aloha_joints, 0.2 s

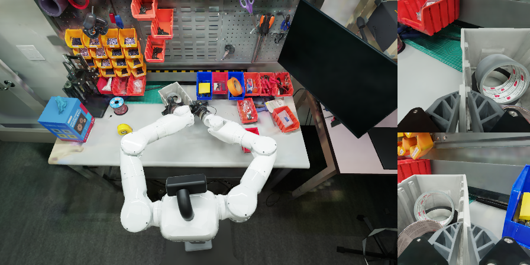R joints -3 -50 -18 -83 93 -6 -15, 695 -47 102, 85 46 -26, 48 -88 0, 4. L joints -11 -80 21 -69 -141 -7 74, 679 96 110, 73 35 -58, 43 -90 0, 4. Camera -153 -39 1189, 50 -3 -87, -10 -100 -2
[-0.185, -1.390, 0.372, -1.200, -2.456, -0.117, 1.296, 0.05, -0.047, -0.879, -0.307, -1.447, 1.619, -0.098, -0.257, 0.05]

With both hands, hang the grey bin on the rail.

[-0.202, -1.387, 0.371, -1.202, -2.468, -0.107, 1.301, 0.00, -0.032, -0.873, -0.302, -1.457, 1.624, -0.083, -0.259, 0.00]
